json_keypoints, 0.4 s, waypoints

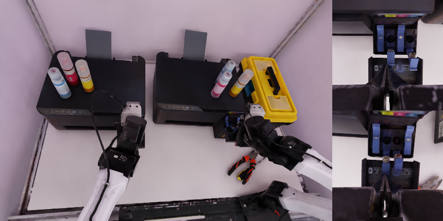R 257 -227 141, 70 -11 -70, -14 -99 1, 0. L 308 190 154, 74 -9 -66, -13 -99 -1, 0. Camera 36 211 821, 46 -22 -86, -20 -97 15
{"right": {"points": [172.2, -213.4, 224.8, 258.2, -217.0, 140.5, 255.3, -236.8, 140.8]}, "left": {"points": [219.1, 201.4, 233.8, 307.0, 180.4, 154.3, 309.6, 200.2, 154.4]}}

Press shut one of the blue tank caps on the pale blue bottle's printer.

{"right": {"points": [197.8, -217.9, 242.2, 283.7, -221.1, 157.9, 280.7, -240.9, 158.0]}, "left": {"points": [245.1, 193.6, 250.5, 330.7, 170.8, 168.9, 333.6, 190.6, 168.9]}}
